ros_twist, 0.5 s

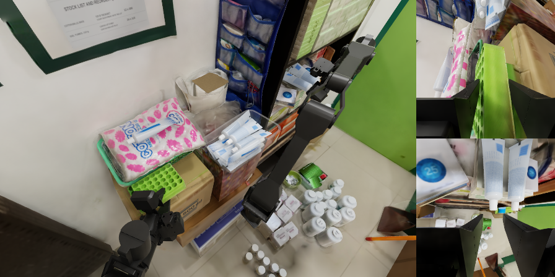R 165 -748 156, 42 -36 -84, 2 -92 40, 29. L 195 -31 91, 64 -71 -29, -40 1 -91, 36. Camera -65 10 663, 48 -38 -79, -63 -78 0

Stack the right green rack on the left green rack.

right_twist: {linear: {x: 0.000, y: 0.000, z: 0.000}, angular: {x: 0.00, y: 0.00, z: 0.00}}
right_gripper: {position: 0.030}
left_twist: {linear: {x: 0.017, y: 0.029, z: -0.018}, angular: {x: 0.00, y: 0.01, z: 0.01}}
left_gripper: {position: 0.000}
